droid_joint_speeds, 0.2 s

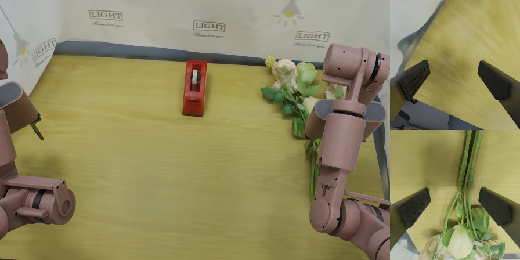R joints -50 104 104 -78 158 -115 -13, 500 -330 37, -1 0 -100, -3 100 0, 82. L joints -128 -106 86 -104 25 139 -28, 425 419 87, 1 1 -100, 65 -76 0, 82. Camera 66 -31 903, 47 4 -88, 8 -100 0

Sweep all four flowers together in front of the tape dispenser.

[0.04, 0.01, -0.01, 0.10, 0.01, 0.05, 0.37, 0.00, 0.00, 0.00, 0.00, 0.00, 0.00, 0.00, 0.00, 0.01]
